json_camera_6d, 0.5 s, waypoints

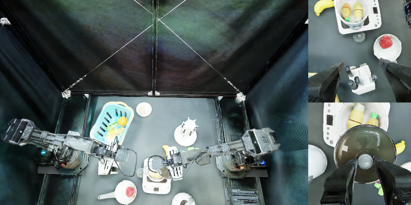R 78 326 1043, -25 45 86, -14 -89 43, 26. L -155 280 975, 48 48 74, -18 87 -45, 62. Camera 1240, 1 -44 -90
{"right": {"position": [0.078, 0.326, 1.043], "rotation": [-0.959, 0.011, -0.284, -0.137, -0.893, 0.428], "gripper": 0.026}, "left": {"position": [-0.155, 0.280, 0.975], "rotation": [0.859, -0.079, -0.507, -0.184, 0.874, -0.449], "gripper": 0.062}}

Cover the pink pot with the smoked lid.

{"right": {"position": [0.059, 0.322, 1.034], "rotation": [-0.952, 0.001, -0.306, -0.142, -0.888, 0.437], "gripper": 0.016}, "left": {"position": [-0.166, 0.279, 0.977], "rotation": [0.864, -0.075, -0.497, -0.179, 0.878, -0.443], "gripper": 0.063}}
